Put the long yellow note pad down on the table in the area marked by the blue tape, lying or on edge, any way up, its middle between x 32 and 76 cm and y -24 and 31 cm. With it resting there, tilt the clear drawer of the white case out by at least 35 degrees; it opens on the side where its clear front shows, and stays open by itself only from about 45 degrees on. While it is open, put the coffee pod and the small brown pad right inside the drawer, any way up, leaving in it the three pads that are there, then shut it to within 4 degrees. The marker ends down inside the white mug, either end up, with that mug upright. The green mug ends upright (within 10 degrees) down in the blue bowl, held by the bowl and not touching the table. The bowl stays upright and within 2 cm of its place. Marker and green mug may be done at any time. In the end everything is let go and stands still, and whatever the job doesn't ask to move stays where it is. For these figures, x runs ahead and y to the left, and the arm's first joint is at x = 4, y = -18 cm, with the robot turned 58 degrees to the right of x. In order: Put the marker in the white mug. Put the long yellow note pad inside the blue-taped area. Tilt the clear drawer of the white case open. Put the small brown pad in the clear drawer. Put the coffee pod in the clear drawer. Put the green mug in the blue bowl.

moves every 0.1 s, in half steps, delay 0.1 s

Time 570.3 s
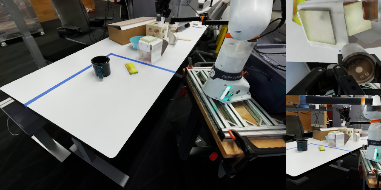C541 R530565498484583447574546549040e565463425

R484552540488522496490
R482522528494512499490
R479500519498508502490
R479492517
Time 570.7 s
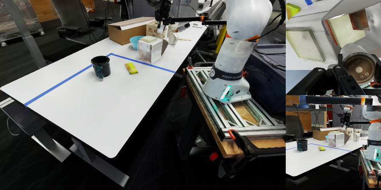C541 R530573501482581444579546541040e560470432

R484490516
R486494514
R490498511
R495502507
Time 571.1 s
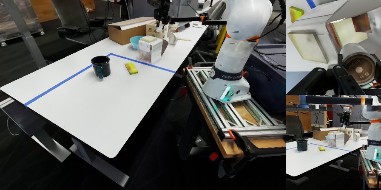C541 R528571503480581444579547540040e560470432

R496504503
R498504502
hold
hold
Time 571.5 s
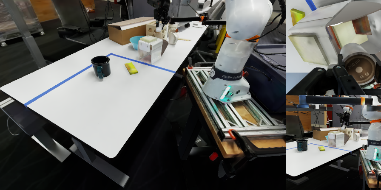C541 R528572504480580444579547539040e560471433

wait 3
R497528492
R494556483
R494566483
R495582479
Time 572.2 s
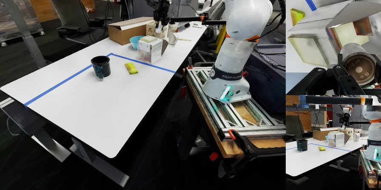C541 R527574502480580443579547538040e559472433

R496582481
R496578481506498501490
R500554486508496503490
R498544484508496503490
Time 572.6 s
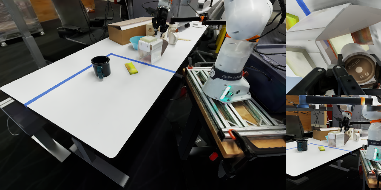C541 R526585500480579442580547536040e557474435

R498536484508496503490
R496536481508496503490
R498534482508496503490
R498532484508496503490
